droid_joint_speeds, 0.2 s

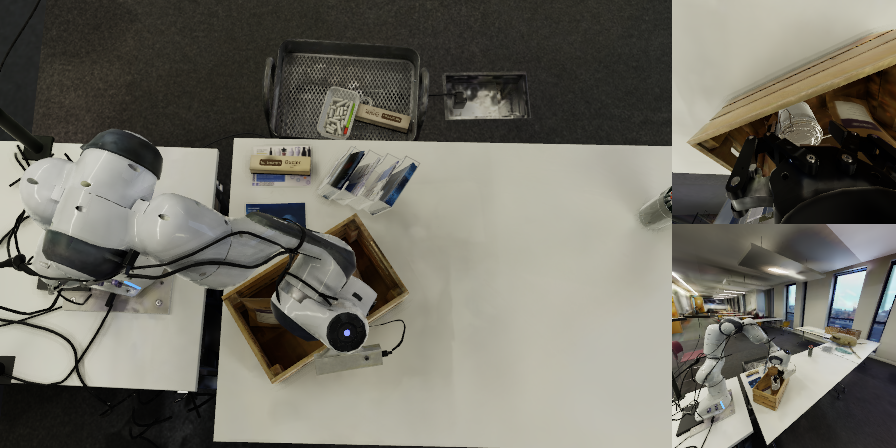R joints -18 14 1 -132 16 136 -132, 469 -115 116, -8 23 -97, -98 -21 4, 88. Camera 485 -289 1517, -1 26 -97, 100 4 0

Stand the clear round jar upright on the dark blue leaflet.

[-0.02, 0.03, 0.02, -0.03, 0.06, 0.06, -0.04, 0.00]
